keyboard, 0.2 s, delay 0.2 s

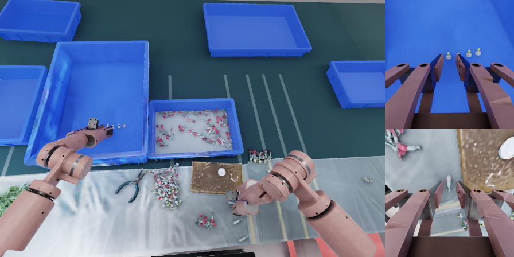R 194 729 69, 1 100 1, 25 -1 97, 25. L -297 728 342, 3 80 60, 100 1 -7, 25. Camera 755, 6 90 43, 100 -6 0

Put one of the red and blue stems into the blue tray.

R> f2 x25
